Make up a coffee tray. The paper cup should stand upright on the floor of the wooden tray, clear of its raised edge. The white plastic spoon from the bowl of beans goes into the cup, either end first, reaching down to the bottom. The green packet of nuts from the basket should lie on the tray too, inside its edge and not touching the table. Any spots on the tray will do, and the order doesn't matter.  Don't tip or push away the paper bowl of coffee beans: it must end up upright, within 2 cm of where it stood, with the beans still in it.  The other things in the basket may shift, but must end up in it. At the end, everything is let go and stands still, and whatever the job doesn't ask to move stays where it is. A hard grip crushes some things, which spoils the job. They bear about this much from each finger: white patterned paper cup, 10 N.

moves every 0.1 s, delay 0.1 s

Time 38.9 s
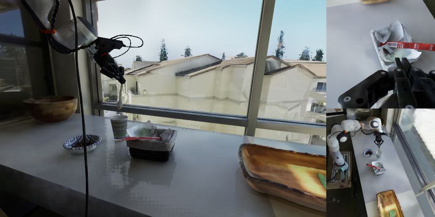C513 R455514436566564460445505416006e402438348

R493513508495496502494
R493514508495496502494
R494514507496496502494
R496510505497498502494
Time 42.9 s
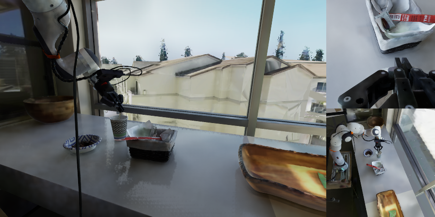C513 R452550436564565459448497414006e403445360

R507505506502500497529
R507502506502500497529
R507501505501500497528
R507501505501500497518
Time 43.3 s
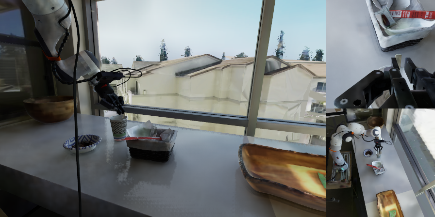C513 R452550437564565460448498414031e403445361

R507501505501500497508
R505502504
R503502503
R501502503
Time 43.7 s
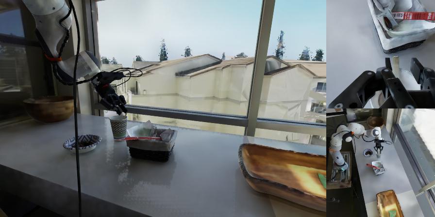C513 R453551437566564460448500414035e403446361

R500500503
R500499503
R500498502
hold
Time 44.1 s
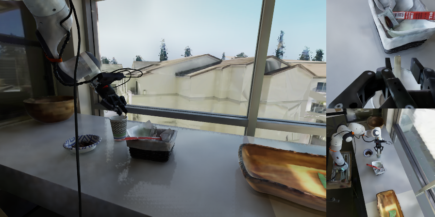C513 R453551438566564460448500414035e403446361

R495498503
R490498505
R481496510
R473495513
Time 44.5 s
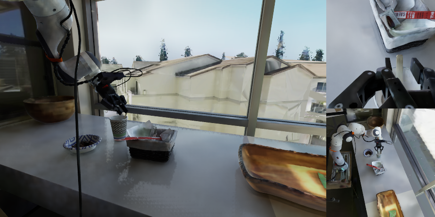C513 R453551440566564462449501414035e402447362

R463498516496501497540
R456502518494502493540
R460505516494502493540
R460513517492502491540
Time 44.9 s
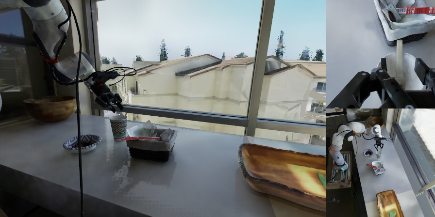C513 R443550446570560461450502413057e399451367

R464518517492503490531
R468519517492503489521
R476514514493502491511
R484516510495502493500
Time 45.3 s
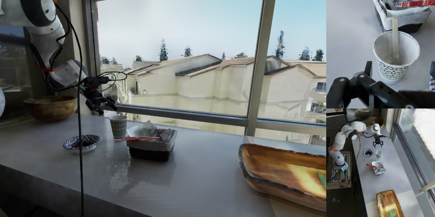C513 R433556450574551457450500413088e394459376

R491515506497502496500
R495514503498502497500
R496511501498502498500
R496509500498502498500
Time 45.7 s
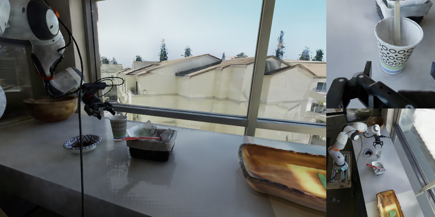C513 R431563452575549456449500414088e392466381

R496507499498501498500
R496506498
R495505498
R495505498
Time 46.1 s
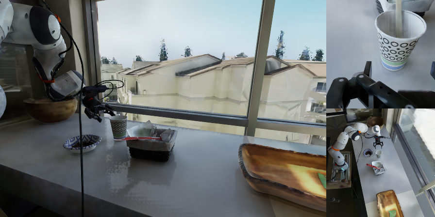C513 R431565453575548455449500414088e391469383

R495504499
R495502499
R495500498
R496498498
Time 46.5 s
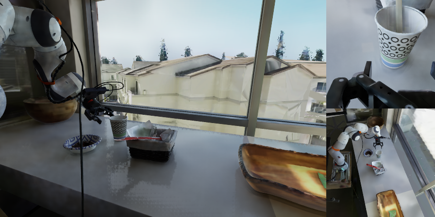C513 R431567453576548455449500414088e391470383

R496497498
R496496498
R496497498
R496497497
R497498497
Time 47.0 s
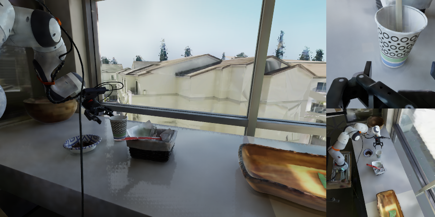C513 R430567453576547455449500414088e391470383

R498499498
hold
hold
hold
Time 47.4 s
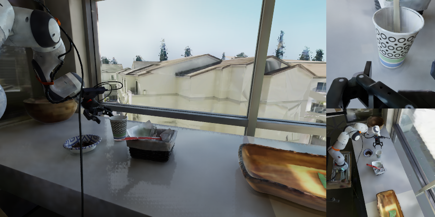C513 R429566452576547455449500414088e391470384

hold
R506503497
R511506494
R520511488
R527516484
R533518481
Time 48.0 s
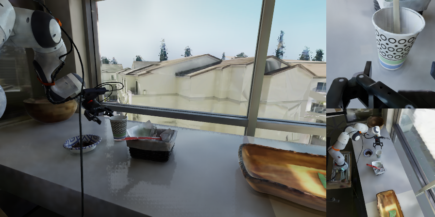C513 R434569450576545453447499415088e392471384

R535519480
R533515480
R530511480
R525505481502498502500
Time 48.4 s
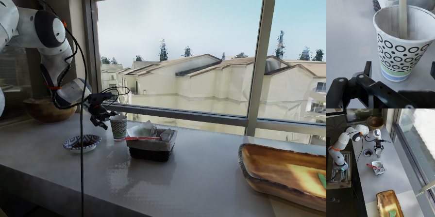C513 R442574446576544452447499415088e395470384

R521501482502498502500
R514499486502498502500
R508498490503498502500
R504498493503497502490
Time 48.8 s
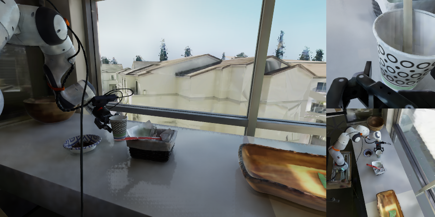C513 R447575443575544452446499416087e397469383

R503498494503497502490
R503498494502497502492
R503499495502498502500
R503499494
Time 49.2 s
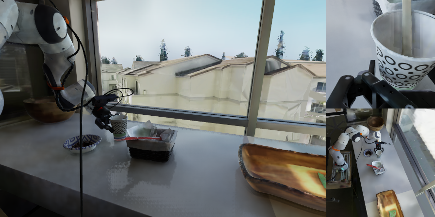C513 R447574443576545453447500415078e397467382

R502500493
R502501494
R501502496
R501502499
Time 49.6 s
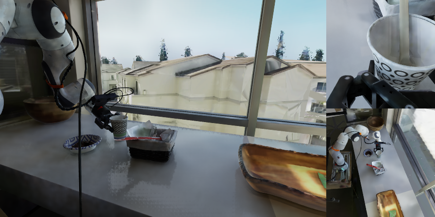C513 R447574441576547454448500415078e398465380

hold
R500498502
R500495502
R501490502
R501485501
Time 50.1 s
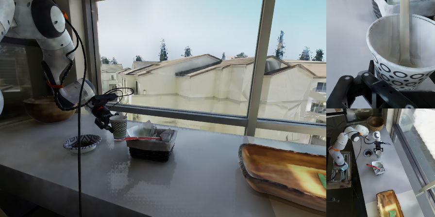C513 R447573442576547455448501414078e398464380

R501477500
R501469499
R500453498
R500439497497500500500
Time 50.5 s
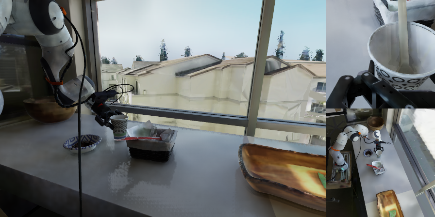C513 R448567442576548455448503415078e398461377

R498429497496499501500
R497425496496499501500
R495425495496499501500
R494426495496499501500
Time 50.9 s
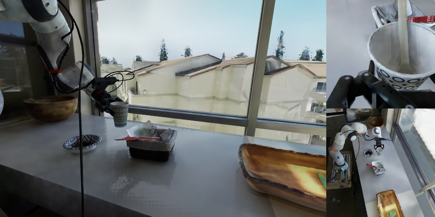C513 R449545443576548455448504415078e398453369

R493428495496499501500
R493428496495499500500
R494449498495499500500
R494469500495499501500
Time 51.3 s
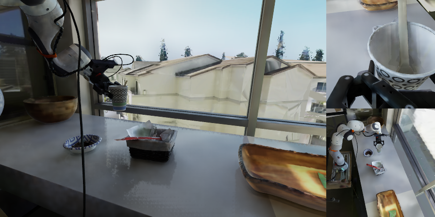C513 R449527442576548456448504415078e398447363

R494486501495500501500
R495495501495500500500
R495497501495500500500
R495497501495500500500
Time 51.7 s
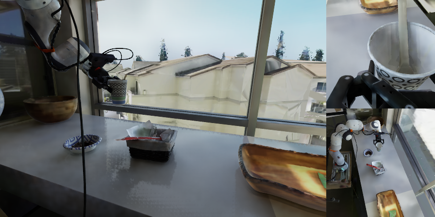C513 R449525441576548456448503414078e398446361

R495497503496500500500
R496498504
R498499505
R500500503
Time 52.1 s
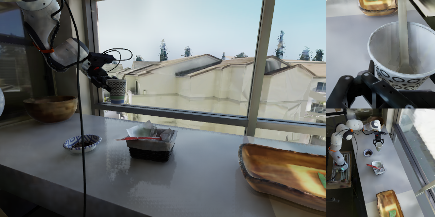C513 R447524441576546455449500414078e397447362

hold
hold
hold
hold
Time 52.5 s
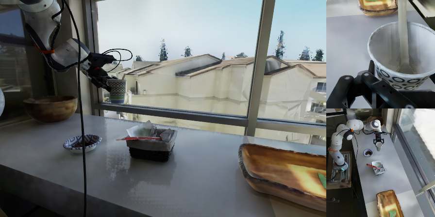C513 R447524442576546454449500414078e398447363

hold
R507501500e503500500
R526504504502501500500e508502502
R555509509503501500500e518504505
R591515514505500500500e529508508
R625521514507500500500e541511510
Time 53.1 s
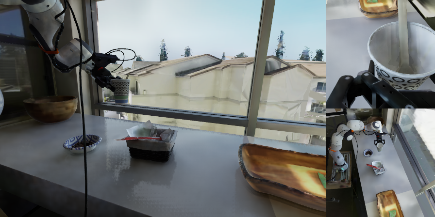C513 R458525443576546454448502415078e401448364

R599519509505500501500e533510508
R614520502505499500500e539512507
R631521494505497499500e546514504
R600516496504496499500e535511502
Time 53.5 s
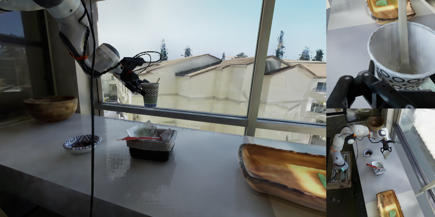C513 R500530442576547456447507415078e414452366

R624519479504497500500e545514499
R642521461503496499500e553516493
R608516470502496499500e542513494
R624520449501495500500e550516488
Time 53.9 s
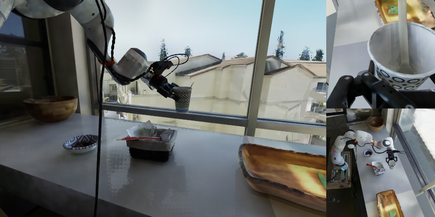C513 R540534429578546458448509415078e428455364

R629523431500494500500e554518481
R595518449500494500500e540514485
R601522429499494501500e545516478
R597524416498494502500e546517473
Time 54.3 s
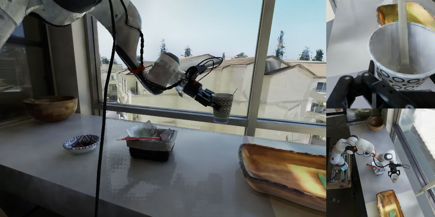C513 R570538409579545459451508413078e441459358

R597526401497493503500e548518466
R569522426498494503500e536514473
R559522427499494503500e532514472
R545521437499494503500e526512475
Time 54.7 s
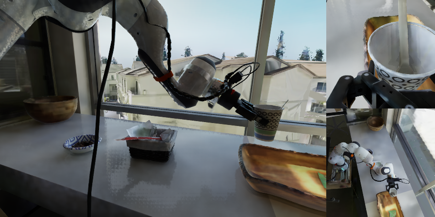C513 R595544379580545459453502412078e453463349

R536519444499494503500e522511477
R526517458500495503500e517509482
R515513479501496503500e510506489
R506508498502496502500
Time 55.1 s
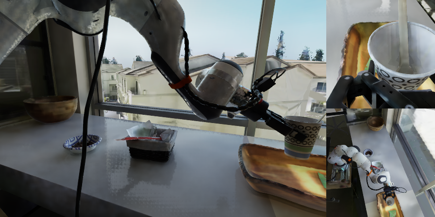C513 R605547361580545460455499411078e458465344

R501506510502496501500
R499505512503497501500
R499506510503497501500
R499506508503497501500
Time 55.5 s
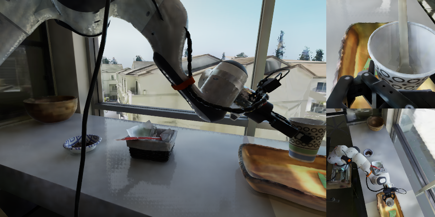C513 R605547362580545461457499410078e459466343

R499505505
R499504502
R499502500
R500501498
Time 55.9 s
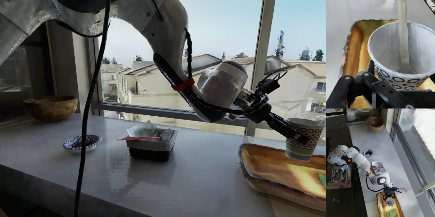C513 R605549364580547463459499409078e459466343

R500500498
R500500497
hold
hold
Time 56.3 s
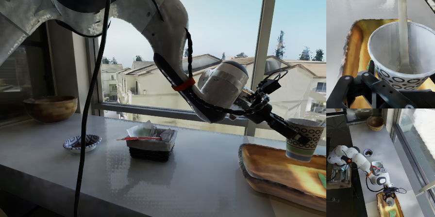C513 R605549363580547464459500409078e459466343

hold
hold
hold
hold
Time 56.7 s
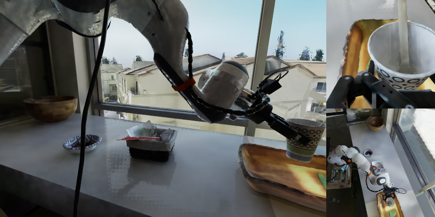C513 R605549363581547464459500409078e459466343

hold
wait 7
R498509500
R498518500
R499530501
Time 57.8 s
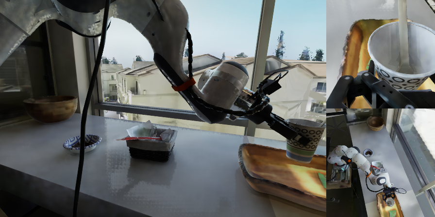C513 R605550363581547464459500409078e460467343

R500537501
R502537502
R503532502
R506524503
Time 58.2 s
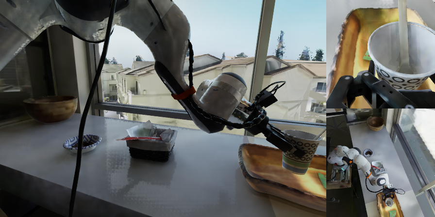C513 R603561362580548463458500409078e461470344

R508516503
R509512504
R509509504
R509508504
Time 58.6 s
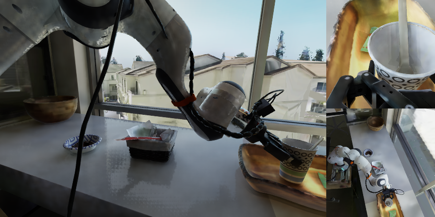C513 R603567362579548463458500409078e463473345

R509508504
R509509504
R509509504
R509508504
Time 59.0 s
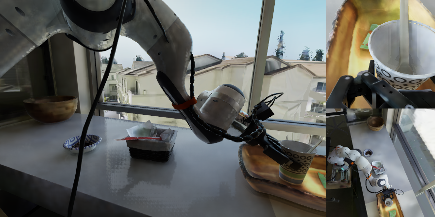C513 R603569362580548463458500409078e463474345

R509505504
R509502504
R509500504
R509499504
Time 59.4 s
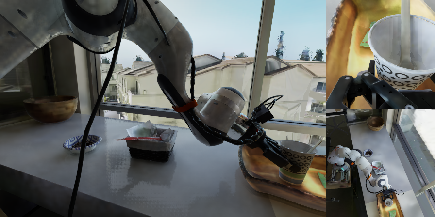C513 R603570362580548463458500409078e464475346

R507500503
R505501502
R503501501
hold
